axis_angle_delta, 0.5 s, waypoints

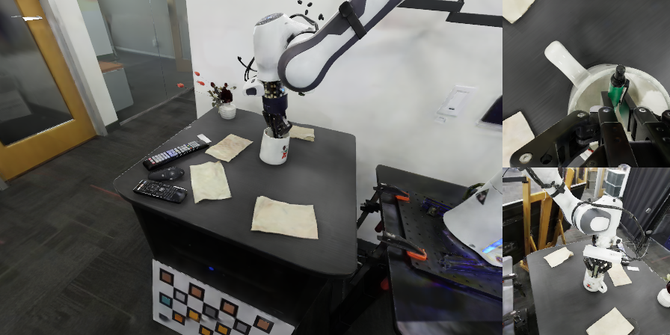R 569 -108 82, -16 -20 -97, -79 62 0, 14. Camera 449 521 452, 24 -74 -63, -93 -36 6

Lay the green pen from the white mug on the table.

position: -2.2 -2.4 11.5; rotation: 0.79 -0.61 -0.04 11.9; gripper: 0.0
